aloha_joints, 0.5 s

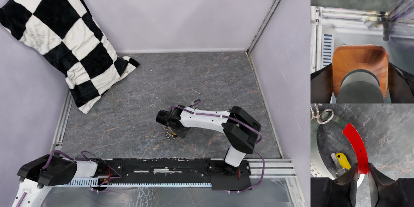R joints 60 99 63 -61 26 104, 171 -87 39, 32 -30 -90, -67 -74 1, 17. L joints 163 101 93 -63 41 61, -337 500 183, -4 70 -71, 100 8 2, 74. Camera -167 14 956, 48 3 -88, 1 -100 -3
[2.849, 1.767, 1.616, -1.092, 0.710, 1.069, 0.86, 1.042, 1.728, 1.098, -1.063, 0.447, 1.811, 0.20]

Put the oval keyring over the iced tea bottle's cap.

[2.850, 1.776, 1.619, -1.094, 0.711, 1.070, 0.39, 1.039, 1.723, 1.114, -1.091, 0.480, 1.821, 0.00]
